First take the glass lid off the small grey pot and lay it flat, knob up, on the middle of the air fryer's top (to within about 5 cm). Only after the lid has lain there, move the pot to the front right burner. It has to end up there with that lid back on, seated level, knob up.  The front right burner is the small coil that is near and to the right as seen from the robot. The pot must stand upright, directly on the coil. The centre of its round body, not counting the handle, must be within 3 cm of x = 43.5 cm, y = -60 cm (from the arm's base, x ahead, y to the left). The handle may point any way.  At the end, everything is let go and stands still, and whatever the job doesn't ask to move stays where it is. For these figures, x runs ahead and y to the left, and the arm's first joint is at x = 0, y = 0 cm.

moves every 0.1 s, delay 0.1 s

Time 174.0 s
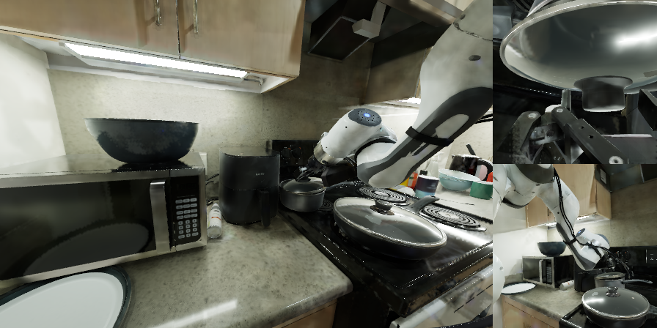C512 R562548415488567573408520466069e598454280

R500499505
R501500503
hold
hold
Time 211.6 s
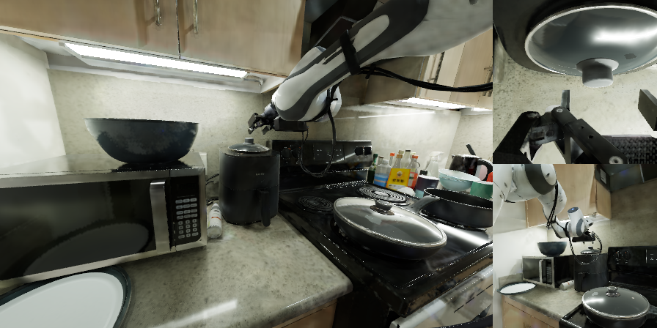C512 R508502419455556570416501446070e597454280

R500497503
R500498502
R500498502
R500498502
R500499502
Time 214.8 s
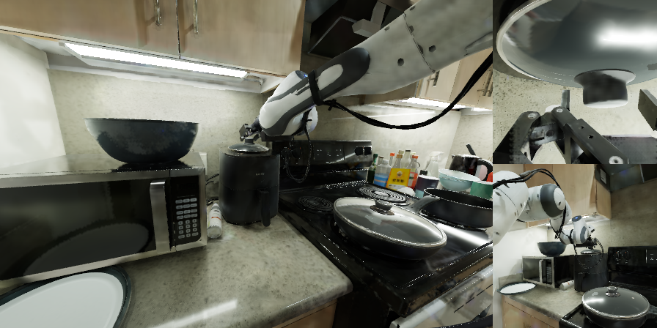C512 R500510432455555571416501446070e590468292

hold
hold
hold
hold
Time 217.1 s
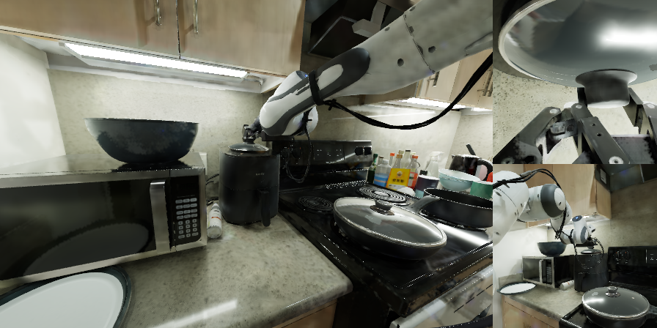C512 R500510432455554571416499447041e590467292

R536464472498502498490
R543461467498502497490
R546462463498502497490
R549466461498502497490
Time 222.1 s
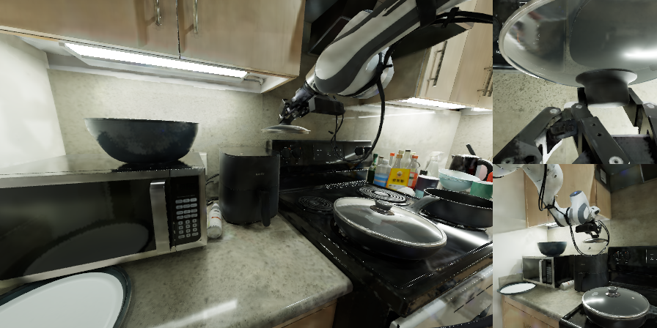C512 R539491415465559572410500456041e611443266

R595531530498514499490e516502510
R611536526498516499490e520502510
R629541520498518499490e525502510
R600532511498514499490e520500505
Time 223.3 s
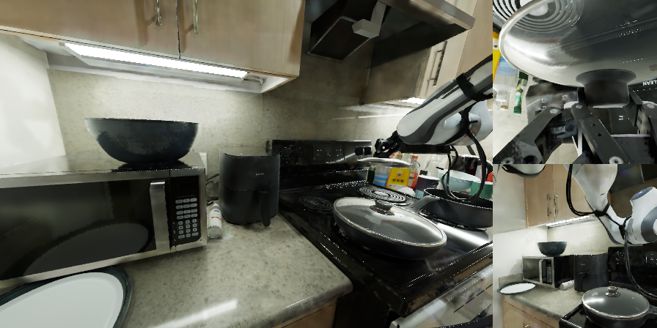C512 R659523427513564575401501516041e633446276

R628540438498521501490e534501490
R591530450498515501490e525500491
R580528448498514502490e523500489
R563523451499512503490e519499488
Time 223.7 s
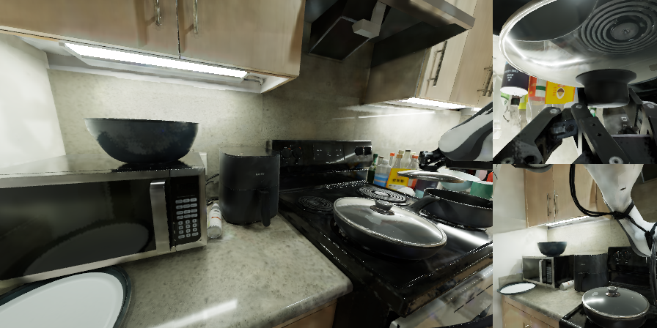C512 R697534413528566570406502535041e643448276

R553520454499510502490e516498488
R538515462500508502490e512498489
R517510475500504501490e505497492
R499505487
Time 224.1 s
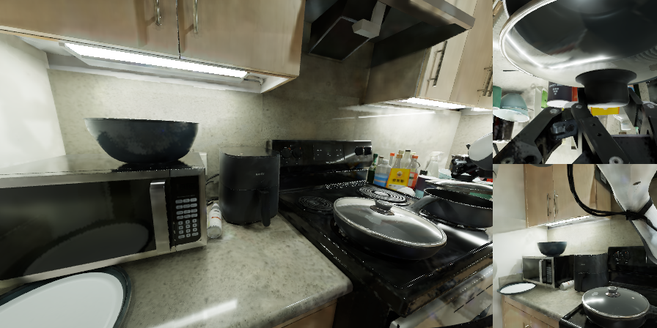C512 R716540401535567566411501546041e648448274

R490501494
R489500496
R491500495
R494500493
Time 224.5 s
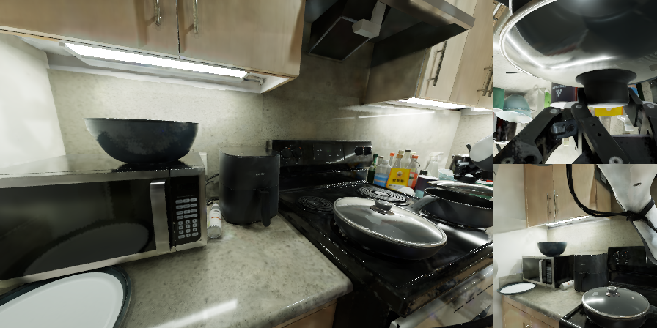C512 R716540400534567566411500546041e649448274

R497499492
R499497493
R499497495
R499497498
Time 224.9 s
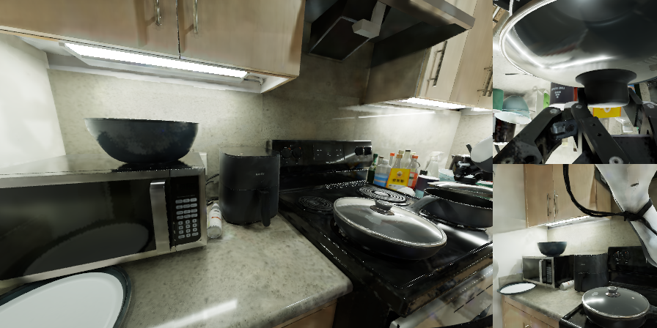C512 R715541399534567566411500546041e649448273

hold
hold
hold
R500502501
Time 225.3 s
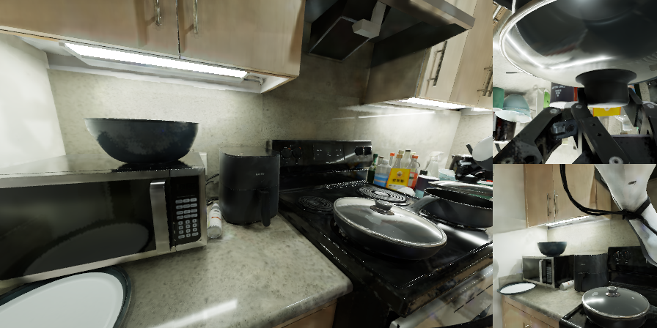C512 R715540398534567566411500546041e648447272

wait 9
R501500502
R501500502
R501500502
R502504504
R503508506
R504509507
R505509508
R506508508
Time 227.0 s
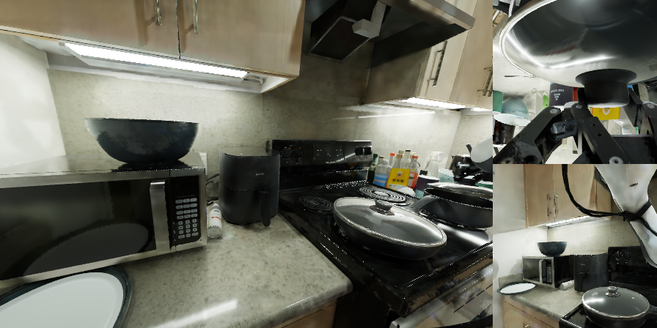C512 R715542399534568565411500546041e649448273

R507507508
R507506508
R507506508
R507506508
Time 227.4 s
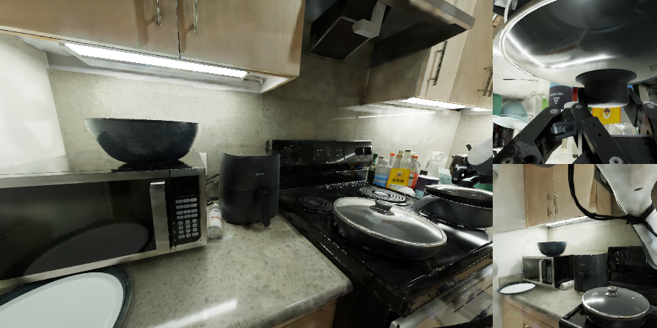C512 R715545400533568565411500546041e650449275

R507505509
R508505509
R508505509
R507505507504501498490
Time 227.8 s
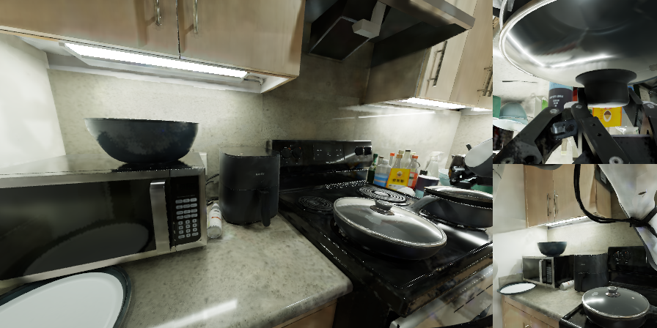C512 R716547402533569565411500546041e651451277

R505505505506500497490
R503508503507500496490
R502509501508500495490
R501508500506500496490
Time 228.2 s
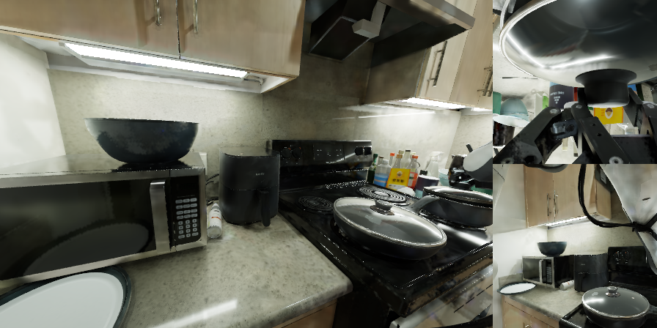C512 R717548403535565567411499546041e652453279

R500509498505500497490
R499510497504500497490
R499509497503500498490
R499508497
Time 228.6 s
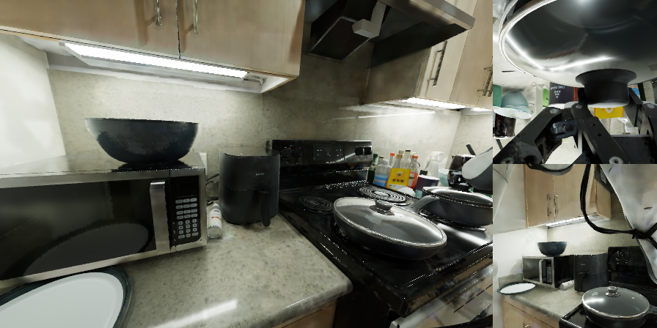C512 R717549403536561571411499546041e653454281

R499508497
R499507497
R499507497
R499507497
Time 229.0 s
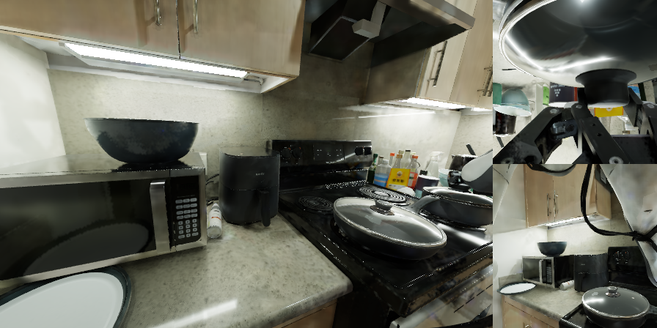C512 R717549403537560571411499547041e654455281

R499506497
R499506497
R499506497
R499505498
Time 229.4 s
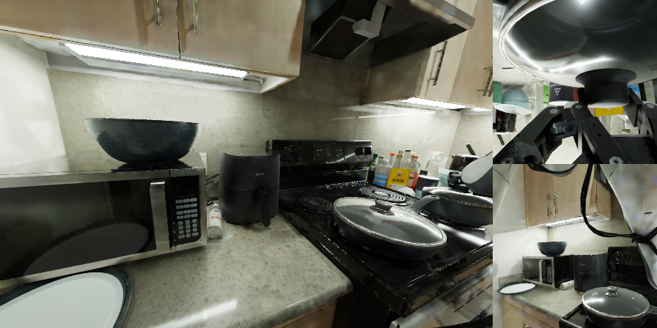C512 R717550403537558572412499547041e654455282

R499505498
R499505498498499500538
R499505498498499500538
R499504498498499500538
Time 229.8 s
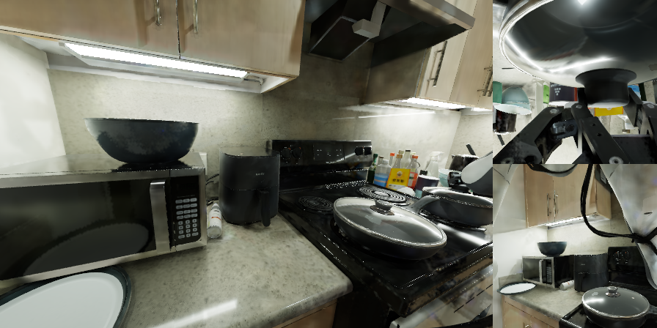C512 R717550403537559572411499546045e654455282

R500500499500500500531
R498490497501500500521
R496483493501500500512
R491472483
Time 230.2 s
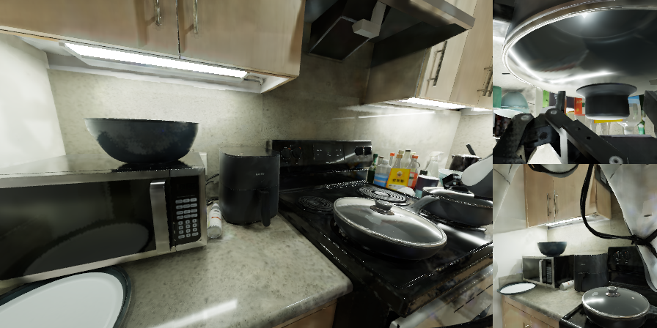C512 R717553402537560571411500546079e654455281

R486462474
R482455466502501500500
R479452462
R479458464
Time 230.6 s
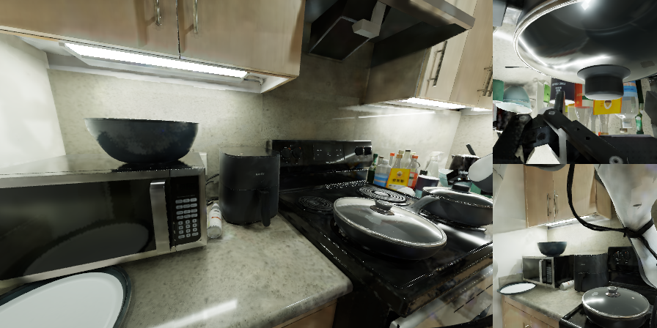C512 R715546397538559571411501546080e651451277

R480465468502501503500
R485476477501501503500
R491484485
R494490491
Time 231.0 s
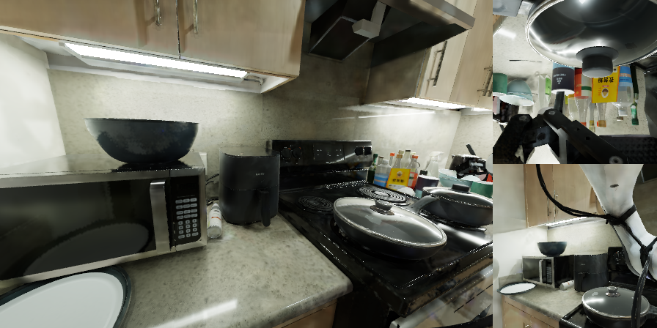C512 R711538390538559572411501546080e646445268

R495492496
R496492497
R496491498
R497491498
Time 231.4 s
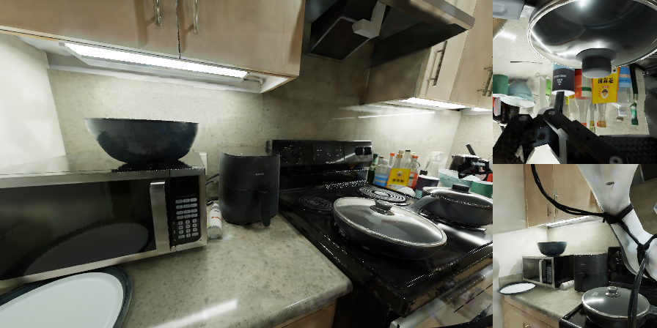C512 R710537389537559572411500546080e645444267

R498493498
R499496498
hold
hold
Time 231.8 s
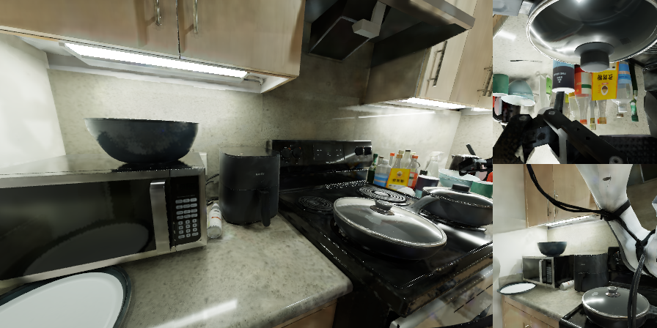C512 R710535388537559572412499547080e644443265

R500502501
R500501502
R500501502
R500501502
R500501502
R500501502
R500501502
R500501502
R500501502
R500501502
R501501502
hold
R502500501
R502499501
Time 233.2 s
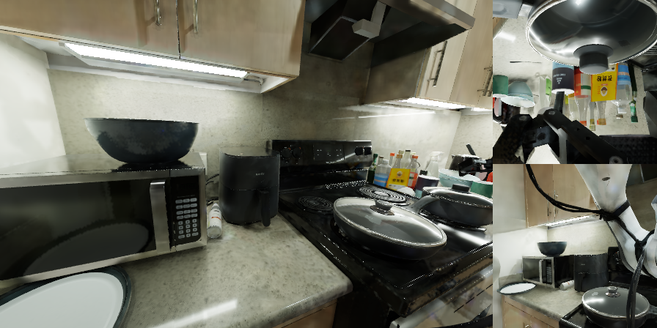C512 R709535388537559572412499547080e644443265

R502499501
R502499501
R502499501
R502499501
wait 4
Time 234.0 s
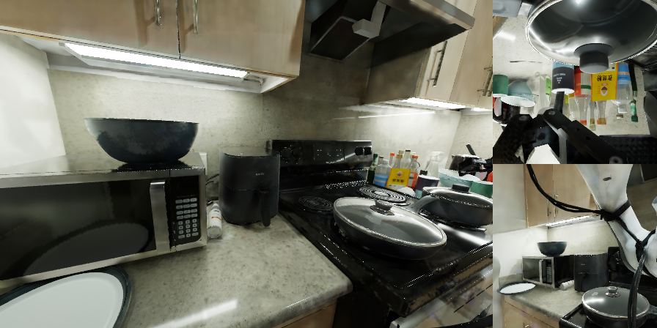C512 R709535388537559572412499547080e644443265

hold
hold
hold
hold
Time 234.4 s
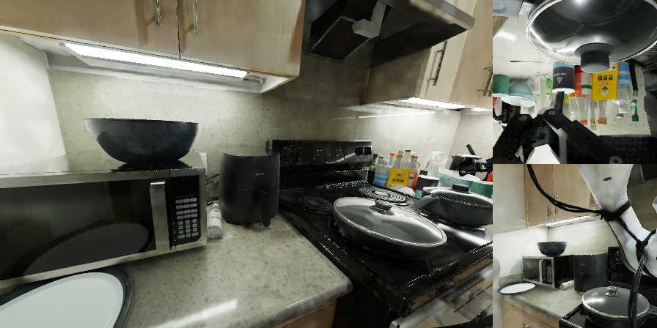C512 R710535388537559572412499547080e644443265

done
